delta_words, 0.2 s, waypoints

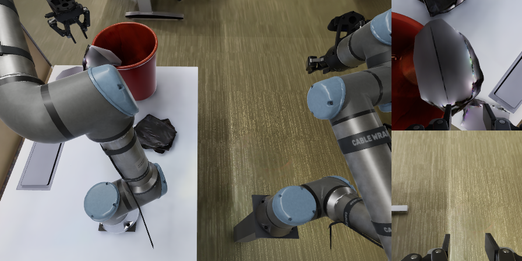R 391 566 530, 2 88 47, 100 -1 -4, 44. L -424 607 721, 0 100 -1, -82 -1 -57, 41. Camera 1763, 1 88 48, 100 -1 0

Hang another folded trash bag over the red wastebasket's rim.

R right 0 open 1 L left 23 up 20 away 5 cw 4 open 1
